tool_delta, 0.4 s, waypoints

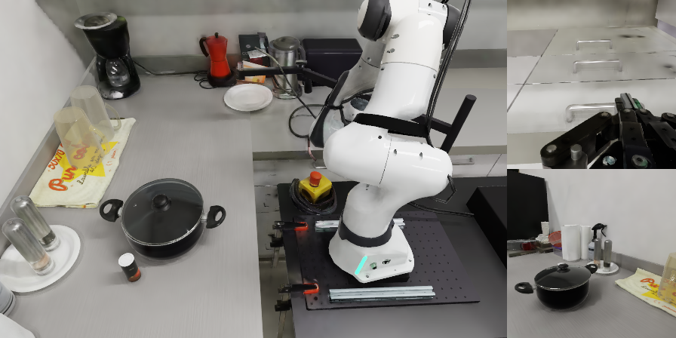R 316 936 993, -6 97 22, -100 -5 -2, 0. Camera 929, 0 70 72, 100 0 0

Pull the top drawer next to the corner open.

R458466543494478494501
